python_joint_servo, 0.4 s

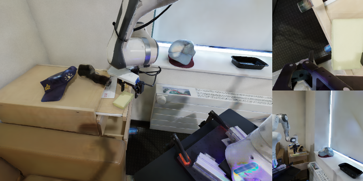R joints 33 34 -15 -128 31 159 53, 512 133 26, 0 4 -100, 90 43 2, 84. Camera 61 409 485, 63 -45 -63, -53 -84 6
arm.servo_j([0.575, 0.588, -0.270, -2.236, 0.535, 2.772, 0.921])
arm.gripper.move(0.084)

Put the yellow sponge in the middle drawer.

arm.servo_j([0.605, 0.652, -0.293, -2.129, 0.476, 2.721, 0.932])
